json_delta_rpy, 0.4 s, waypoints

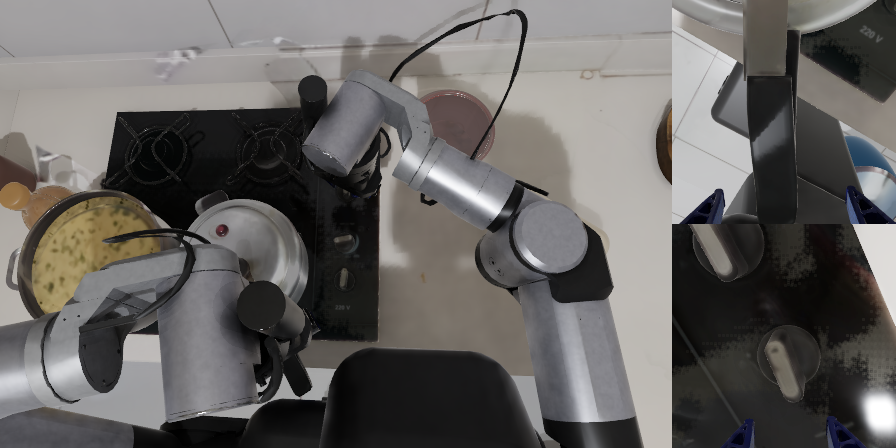R 434 79 70, 12 9 -99, -43 -89 -13, 36. L 147 143 237, -1 3 -100, 54 -84 -3, 61. Camera 149 3 863, 26 11 -96, 3 -99 -10

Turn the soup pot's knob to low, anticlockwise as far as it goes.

{"right": {"position": {"x": -71.5, "y": 1.0, "z": 6.2}, "rotation": {"roll": 1.0, "pitch": 9.2, "yaw": -41.2}, "grip": 0.35}, "left": {"position": {"x": -0.1, "y": -0.1, "z": 0.0}, "grip": 0.58}}
